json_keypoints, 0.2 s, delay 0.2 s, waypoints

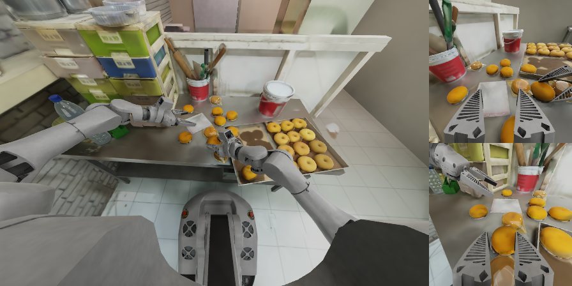R 471 40 46, 65 50 -58, 60 -80 0, 75. L 595 179 114, 50 -67 -56, -83 -54 -10, 99. Base. Head 0 54. Camera 48 25 613, 59 1 -81, 1 -100 0
{"right": {"points": [393.4, -19.7, 115.3, 442.8, 77.5, 46.3, 500.0, 2.2, 46.0]}, "left": {"points": [534.9, 259.2, 180.7, 545.4, 147.1, 108.2, 644.3, 211.7, 119.9]}, "base": [0.0, 0.0, 0.000], "head": [0.000, 0.947]}

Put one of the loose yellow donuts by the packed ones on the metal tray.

{"right": {"points": [389.1, -17.5, 105.0, 438.0, 79.3, 35.4, 494.9, 4.3, 34.7]}, "left": {"points": [535.1, 259.3, 180.5, 544.8, 146.8, 108.3, 644.6, 211.6, 119.6]}, "base": [-0.1, 0.0, 0.000], "head": [0.000, 0.945]}
